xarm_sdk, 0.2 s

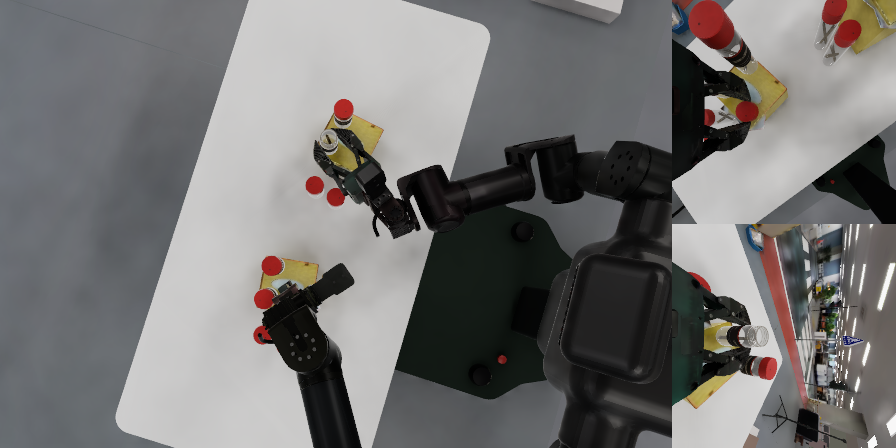R 543 -212 146, 78 -53 -33, -57 -82 0, 39. L 489 148 106, 0 0 -100, -78 63 0, 41. Camera 441 39 1372, 2 -6 -100, -95 -31 0
right.set_servo_cartesian([543.1, -211.8, 146.5, -179.1, -70.8, -35.3])
right.set_gripper_position(348)
left.set_servo_cartesian([489.4, 148.2, 106.4, 180.0, 0.2, -128.7])
left.set_gripper_position(370)

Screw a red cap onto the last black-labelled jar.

right.set_servo_cartesian([543.4, -212.6, 146.5, -180.0, -71.2, -34.5])
right.set_gripper_position(207)
left.set_servo_cartesian([485.8, 147.9, 121.1, 180.9, -0.4, -128.6])
left.set_gripper_position(321)
